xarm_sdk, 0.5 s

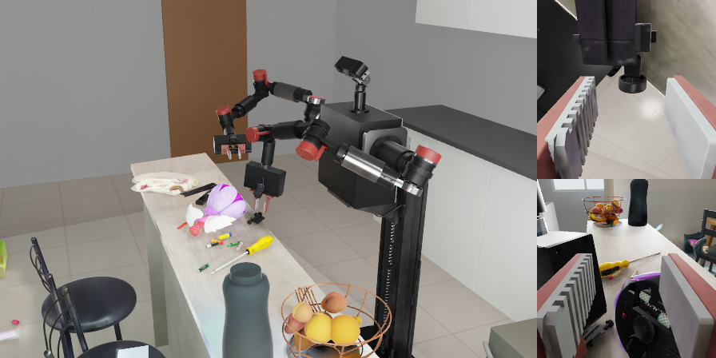R 384 -219 208, 20 98 -9, 98 -20 0, 30. L 322 -108 37, 9 -10 -99, 68 -72 13, 33. Camera 946 1676 837, -32 -88 -34, -94 34 0
right.set_servo_cartesian([383.9, -219.5, 208.4, 178.8, -84.7, 79.7])
right.set_gripper_position(369)
left.set_servo_cartesian([322.5, -107.6, 37.1, 172.3, 0.2, 43.0])
left.set_gripper_position(397)

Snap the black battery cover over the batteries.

right.set_servo_cartesian([383.9, -219.4, 208.4, 178.3, -84.7, 80.2])
right.set_gripper_position(373)
left.set_servo_cartesian([322.1, -111.3, 20.3, 172.2, 0.1, 42.9])
left.set_gripper_position(353)
